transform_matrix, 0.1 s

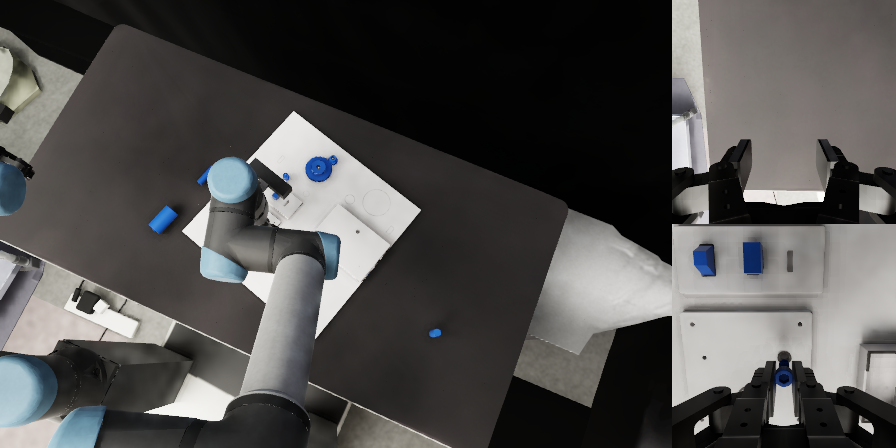R 453 25 67, 0 0 -100, -29 -96 0, 11. L 350 480 185, 0 0 -100, 0 -100 0, 44. Camera 269 -231 1130, 22 9 -97, 39 -92 0
right matrix: 0.956 -0.294 0.000 0.453 -0.294 -0.956 0.001 0.025 0.000 -0.001 -1.000 0.067; gripper: 0.011
left matrix: 1.000 0.003 -0.002 0.350 0.003 -1.000 0.002 0.480 -0.002 -0.002 -1.000 0.185; gripper: 0.044

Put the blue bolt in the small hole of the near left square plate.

right matrix: 0.956 -0.293 0.001 0.453 -0.293 -0.956 0.002 0.025 0.000 -0.002 -1.000 0.064; gripper: 0.000
